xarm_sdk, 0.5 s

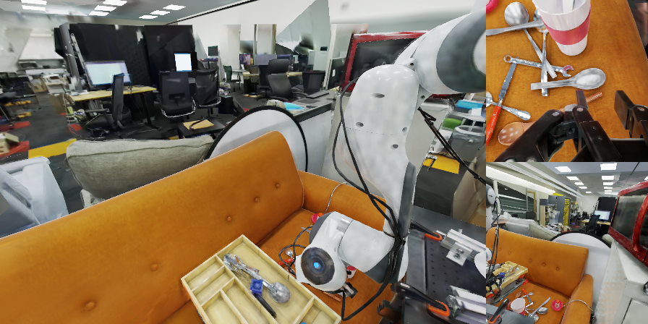R 336 98 247, -11 -59 -80, -94 33 -11, 34. Camera 335 585 903, 54 -68 -49, -79 -61 -3
arm.set_servo_cartesian([336.0, 98.1, 246.8, -171.9, -36.4, -114.4])
arm.set_gripper_position(336)

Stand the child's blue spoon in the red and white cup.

arm.set_servo_cartesian([339.5, 168.4, 272.2, -172.8, -35.6, -109.0])
arm.set_gripper_position(329)
